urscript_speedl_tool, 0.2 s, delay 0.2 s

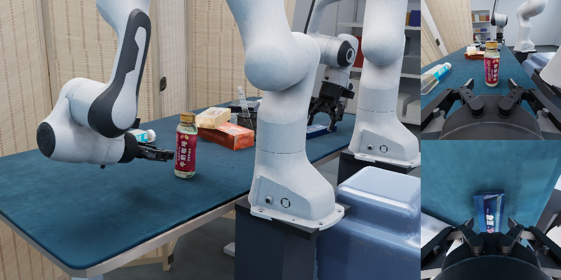R 390 457 1587, -30 93 -22, 62 1 -79, 85. L -131 385 1112, 60 33 73, 77 4 -64, 85. Camera 481, 0 30 95, 100 0 0

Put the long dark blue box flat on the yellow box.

speedl(in_tool([0.002, -0.002, -0.001, 0.00, 0.00, 0.00]), a=5) # right
rq_move(0) # right
speedl(in_tool([0.000, 0.000, 0.000, 0.00, 0.00, 0.00]), a=5) # left
rq_move(0) # left
